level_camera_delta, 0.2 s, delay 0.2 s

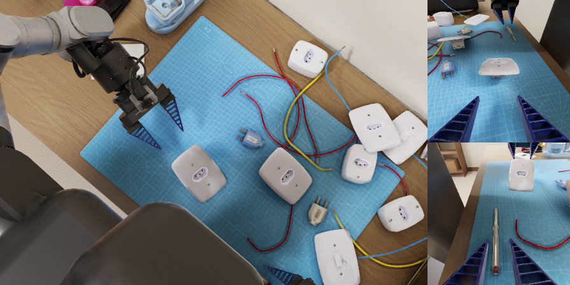R 103 1089 -93, -69 42 58, 64 -1 77, 35. L -97 1068 203, 59 42 -69, -76 1 -65, 61. Camera 1127, 0 98 18, 100 0 0

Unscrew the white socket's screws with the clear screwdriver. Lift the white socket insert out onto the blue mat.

R494504502500500500499 L508506490500500501499
